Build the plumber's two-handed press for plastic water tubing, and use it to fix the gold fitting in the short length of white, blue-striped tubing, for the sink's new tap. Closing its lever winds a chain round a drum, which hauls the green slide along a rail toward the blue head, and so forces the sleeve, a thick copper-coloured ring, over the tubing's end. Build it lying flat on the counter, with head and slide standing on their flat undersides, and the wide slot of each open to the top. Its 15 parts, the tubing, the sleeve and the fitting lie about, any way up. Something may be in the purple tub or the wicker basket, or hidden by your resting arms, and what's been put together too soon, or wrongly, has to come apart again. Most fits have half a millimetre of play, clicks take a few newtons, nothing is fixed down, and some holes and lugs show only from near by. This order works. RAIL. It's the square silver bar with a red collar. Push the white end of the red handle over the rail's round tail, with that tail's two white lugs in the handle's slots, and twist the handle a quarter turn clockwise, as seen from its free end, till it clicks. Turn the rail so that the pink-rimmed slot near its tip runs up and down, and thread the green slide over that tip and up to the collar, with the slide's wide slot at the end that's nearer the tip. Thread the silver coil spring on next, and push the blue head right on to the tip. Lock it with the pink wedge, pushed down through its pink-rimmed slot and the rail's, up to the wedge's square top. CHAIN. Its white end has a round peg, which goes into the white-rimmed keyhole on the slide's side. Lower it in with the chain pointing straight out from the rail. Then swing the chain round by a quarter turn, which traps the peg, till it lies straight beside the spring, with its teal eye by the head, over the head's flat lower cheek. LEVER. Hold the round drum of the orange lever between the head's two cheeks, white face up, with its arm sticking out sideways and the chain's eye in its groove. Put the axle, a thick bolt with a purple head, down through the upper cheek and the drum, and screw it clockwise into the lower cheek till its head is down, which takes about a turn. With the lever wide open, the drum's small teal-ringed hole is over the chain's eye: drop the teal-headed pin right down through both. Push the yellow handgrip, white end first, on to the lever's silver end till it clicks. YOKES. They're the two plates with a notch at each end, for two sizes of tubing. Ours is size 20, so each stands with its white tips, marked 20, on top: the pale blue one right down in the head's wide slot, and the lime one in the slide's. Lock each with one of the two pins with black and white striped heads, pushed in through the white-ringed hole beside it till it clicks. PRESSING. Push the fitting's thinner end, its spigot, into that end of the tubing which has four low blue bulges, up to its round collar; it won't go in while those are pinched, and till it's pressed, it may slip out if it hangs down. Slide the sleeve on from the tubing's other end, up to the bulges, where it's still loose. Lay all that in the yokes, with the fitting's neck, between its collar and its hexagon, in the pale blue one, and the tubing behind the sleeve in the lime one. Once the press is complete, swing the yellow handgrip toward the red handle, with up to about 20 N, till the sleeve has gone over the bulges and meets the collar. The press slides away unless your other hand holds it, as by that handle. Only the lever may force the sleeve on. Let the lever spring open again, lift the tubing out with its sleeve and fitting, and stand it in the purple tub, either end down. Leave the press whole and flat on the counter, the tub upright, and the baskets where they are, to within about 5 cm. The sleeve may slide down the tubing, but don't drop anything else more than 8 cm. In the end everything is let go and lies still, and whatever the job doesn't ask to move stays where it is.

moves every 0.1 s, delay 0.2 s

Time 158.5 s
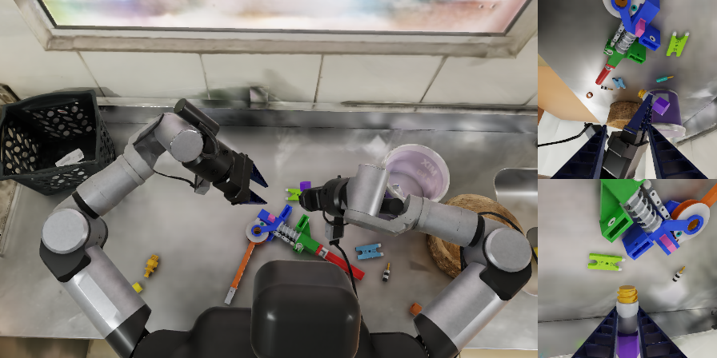C566 R527758350469590531410482461021e611694298 L502736343559580487505512599045e414688305

R479487489517472495490e502507500
R480490487516474495490
R480492486515475496490
R484494489513479496490
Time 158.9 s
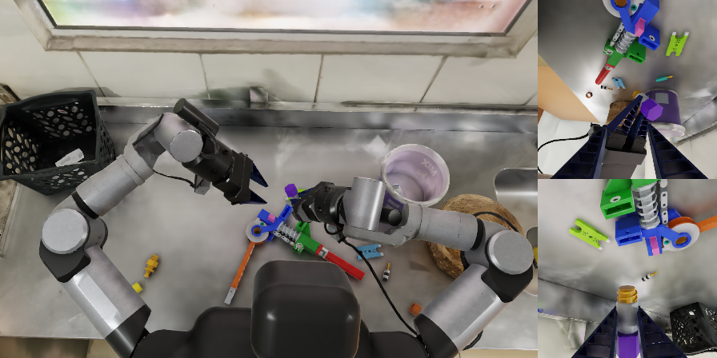C566 R519753346463585538432503427021e612695297 L502736343559580487505512599045e414688305

R489495491511483497490
R492497493508488498490
R495499495505493498490
R498500497502497499490
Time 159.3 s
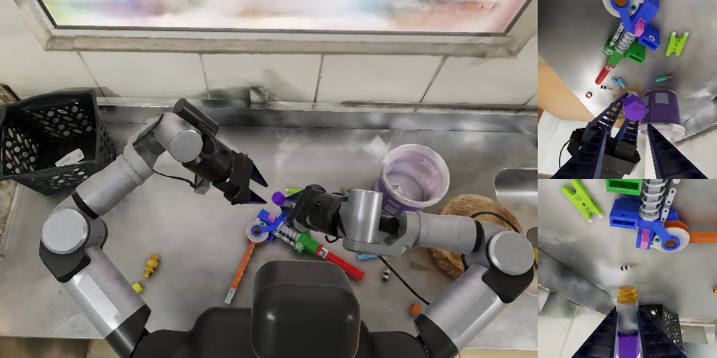C566 R513751343456580541454519413021e612695297 L502736343559580487505512599045e414688305

hold
hold
hold
L502503500
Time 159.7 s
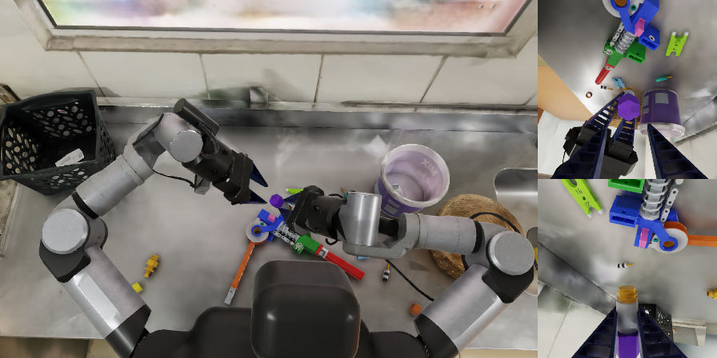C566 R513751342456580541456520413021e612695297 L502736343559580487505512599045e414688305

L503505500
L507510499500500499500
L511514498
L512517497
L513517497
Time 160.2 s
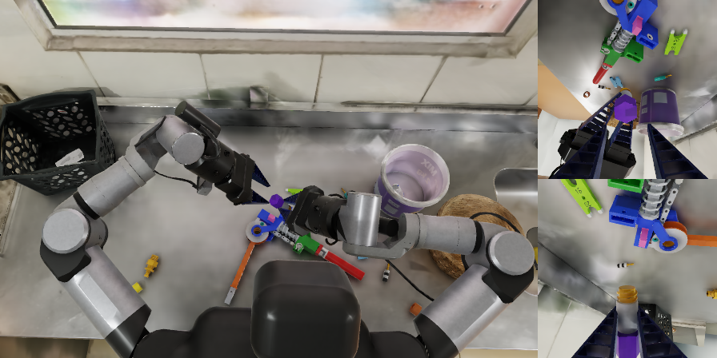C566 R513751342456580541456521413021e612695297 L505739343560579489504511599045e414690305

L511515496
L509512496
L506508498
L504505498
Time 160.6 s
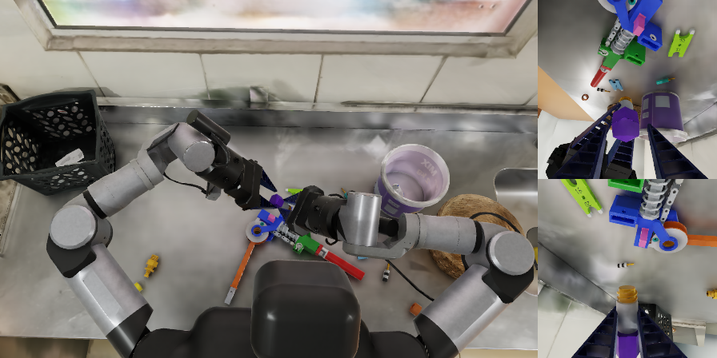C566 R513751342456580541456521413021e612695297 L509744342560579489505511599045e416692307

L502503499
L501502499
hold
hold
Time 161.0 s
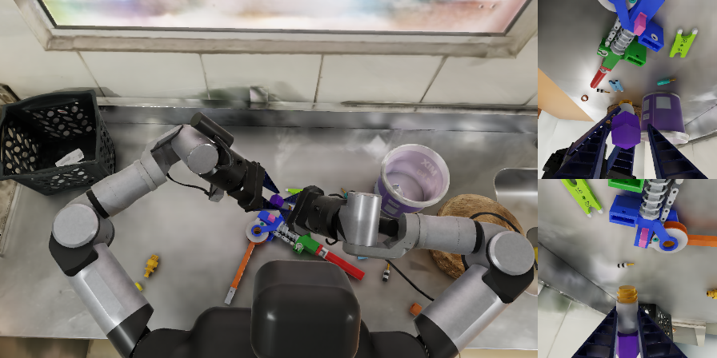C566 R513751342456580541456521413021e612695297 L510745342560579488505511599045e416692307

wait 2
L500500499500501499460
L500500499500501499460
L500500500500500500468
L500499501500500500473
L500499500500500500473
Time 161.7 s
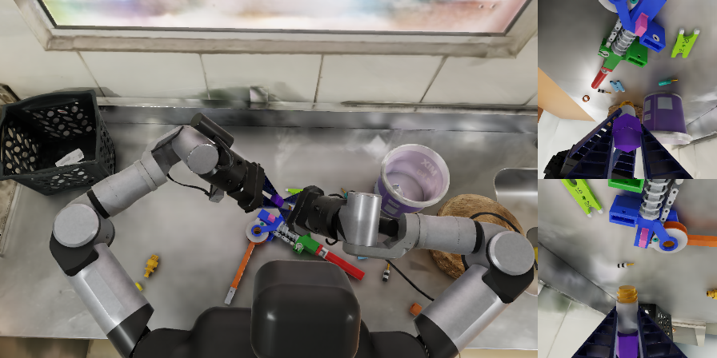C566 R513751342456580541456521413021e612695297 L510746342560579488506511599028e416692307

L500500500500500500473
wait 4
R500501500500500500518
R500501500500500500518
R500500500500500500515
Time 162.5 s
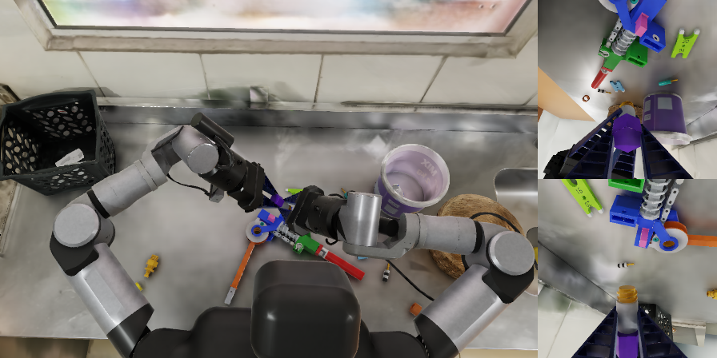C566 R513751342456580541456521413023e612695297 L510746342560579487505512599028e416692307

hold
R501497499
R502494499
R503485498
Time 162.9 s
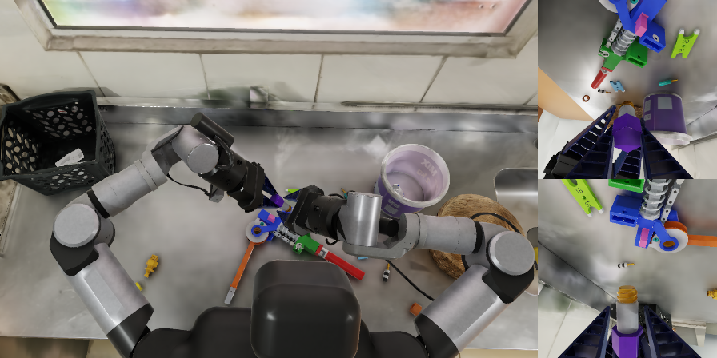C566 R513751342456580541456520413038e612694296 L510746342560579487505512599028e416692307

R505479497
R507472495
R509469494
R513474494499500498500 L497503499501500504490
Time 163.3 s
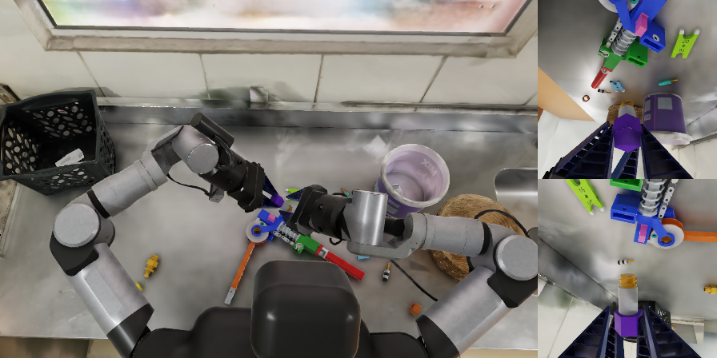C566 R515744340456580540456520412038e614690294 L510746342560579487505512599028e416692307

R517482494497501496500 L495506497501500507490
R522499494494503493500 L490515493502501515490
R526512492492504491500e501501500 L485523491503502521490
R532531488489504488500e501507502 L483531488504502526490
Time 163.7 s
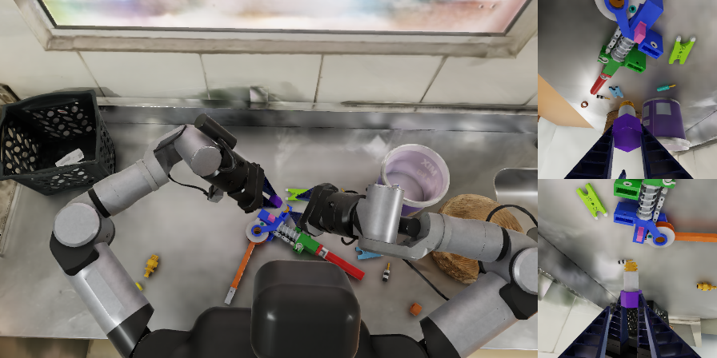C566 R522738336461585536456518412038e616686290 L507749341550586490503510599028e419690308

R534543485487504487500 L480538488505502529490
R535553480486504486500 L482539487504503527490
R535556477486504486500 L483538489504502524490
R532554475486504487500 L487528492503501517490e521507511
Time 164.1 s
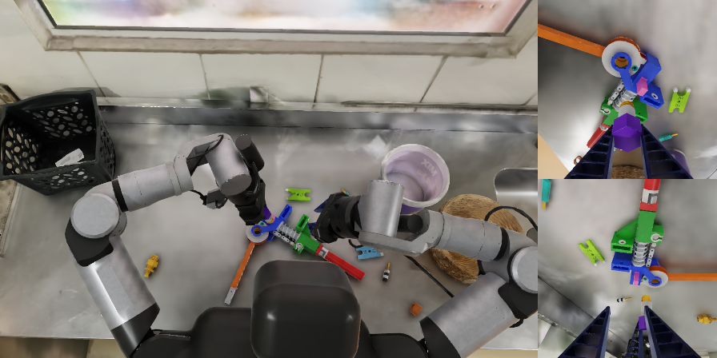C566 R536753330479595523453511413038e616689291 L500763337515599496503503600028e428685311

R530552474487504489500 L491520494502501511490e515509508
R525543477490503491500 L496510497500501505490
R521536479491503492500 L498504497
R512525486494502495500
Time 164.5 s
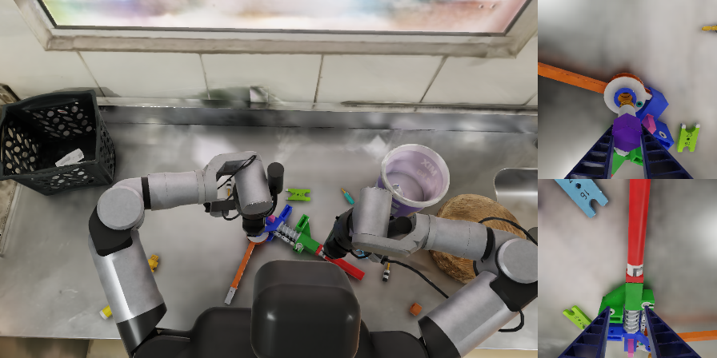C566 R548774320496600506449503414038e616694293 L496772335497600500505500600028e435686314

R508518491496501497500e497497502
R504508496e498493501
R503502499
hold
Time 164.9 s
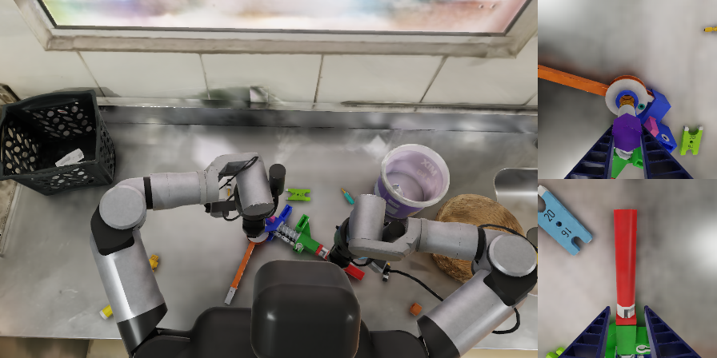C566 R551782316500600500448500415038e615696294 L496772335497600500505500600028e435687315

hold
R501504500500500500510
R501507500500500499510
R501515500499500499506
R499522500
